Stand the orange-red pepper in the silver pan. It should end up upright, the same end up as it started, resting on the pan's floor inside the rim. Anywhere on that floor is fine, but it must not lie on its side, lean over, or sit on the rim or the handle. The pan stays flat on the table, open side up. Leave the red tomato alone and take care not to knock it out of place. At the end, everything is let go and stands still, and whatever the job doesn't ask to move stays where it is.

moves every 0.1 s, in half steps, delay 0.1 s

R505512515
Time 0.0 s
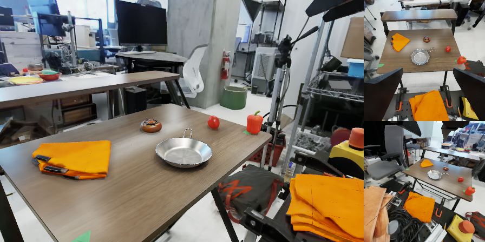C520 R554490340446567550568501573086

R509524529500504500500
R519550558500510498500
R526566576498514498500
R531578592498518498500
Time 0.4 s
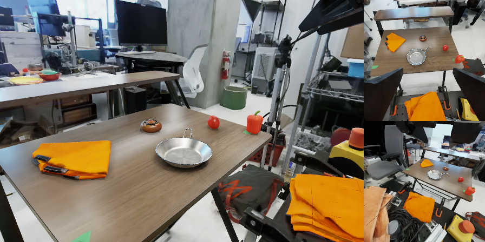C520 R557497348448568552572502569086

R532580596498520498500
R530584598498524498500
R528582598497524496500
R526584597495524497500
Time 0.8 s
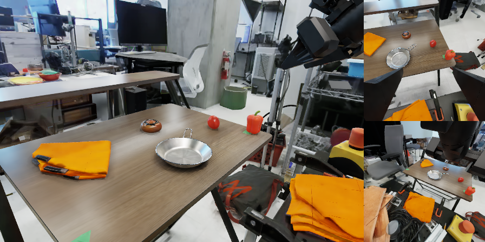C520 R563514367457570557581502559086

R526582597498524498500
R524582597498524498500
R522582598498522498500
R515580593498518498500
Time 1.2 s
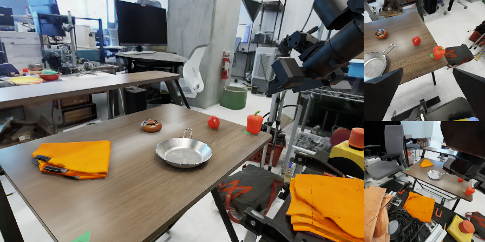C520 R568531386468572561589502545086

R510578588500514498500
R503562573500508500500
R498552557
R496532535
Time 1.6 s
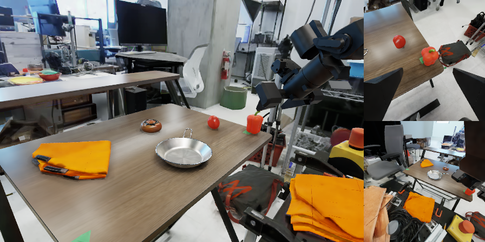C520 R569546402474573563593501537086

R496518521
R498506511
R499500504
hold
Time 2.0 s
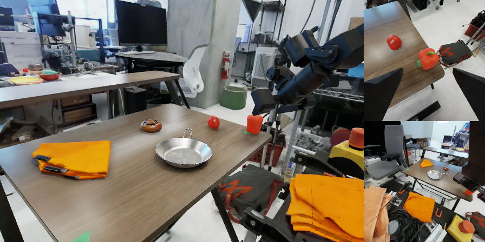C520 R569550406474573563593502537086

hold
R494506513
R488516525
R481532540
R477540549502500500500
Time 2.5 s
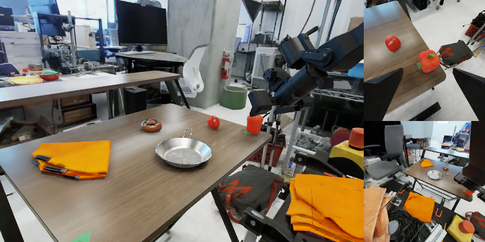C520 R567553409474573563593502537086

R478540547
R481536540
R491524528502500500479
R493514518502500500480
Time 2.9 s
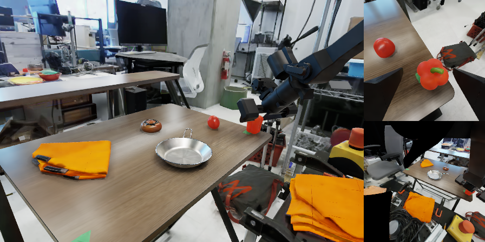C520 R564561417474573563593501537080

R497506507500500500460
R499498504500500500460
R498496502500500500460
R500500500500500500460
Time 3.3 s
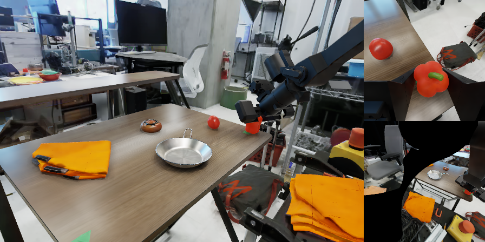C520 R563562418474573563593501537040

R500500500502500500461
R500498500502500500461
hold
hold
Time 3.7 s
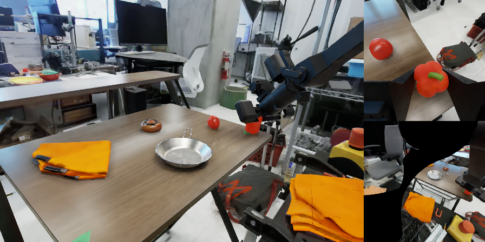C520 R563562418474573564593501537039

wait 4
R495486497
R490472492
R464460468500498500490
R438456448500494500490
